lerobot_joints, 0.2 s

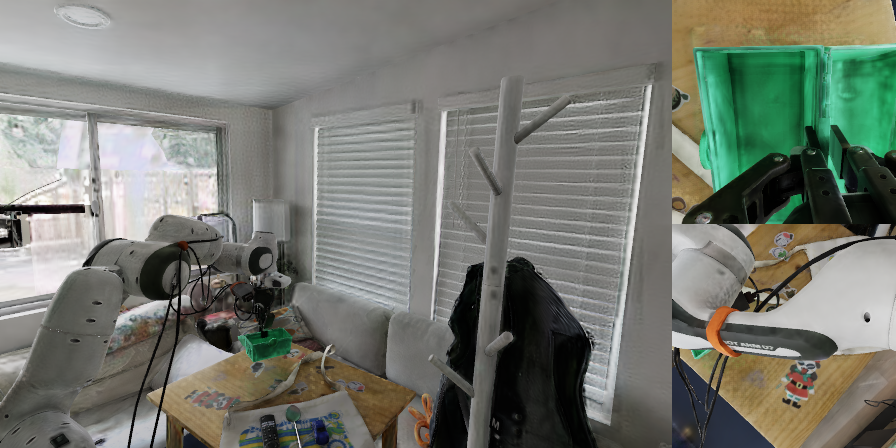R joints 14 22 11 -89 -4 110 38, 614 260 95, -2 -1 -100, 21 98 -1, 13. Camera -36 -735 621, 70 71 -13, 71 -70 2
{"j1.pos": 13.8, "j2.pos": 22.4, "j3.pos": 10.9, "j4.pos": -88.9, "j5.pos": -4.0, "j6.pos": 109.9, "j7.pos": 37.8, "grip.pos": 15}

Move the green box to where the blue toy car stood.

{"j1.pos": 14.1, "j2.pos": 12.1, "j3.pos": 12.3, "j4.pos": -103.4, "j5.pos": -3.0, "j6.pos": 115.3, "j7.pos": 36.8, "grip.pos": 0}
